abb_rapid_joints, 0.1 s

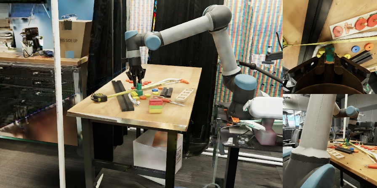R joints -340 -113 -86 -78 100 56, 598 127 70, -17 12 -98, -59 -81 0, 22. Camera 189 1500 497, 26 -91 -32, -96 -27 1
MoveAbsJ [-339.6,-112.7,-86.4,-77.7,100.3,55.9], vmax, fine, tool0;
g_MoveTo 22.0;

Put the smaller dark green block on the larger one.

MoveAbsJ [-339.8,-113.4,-86.5,-77.2,100.6,55.6], vmax, fine, tool0;
g_MoveTo 0.3;
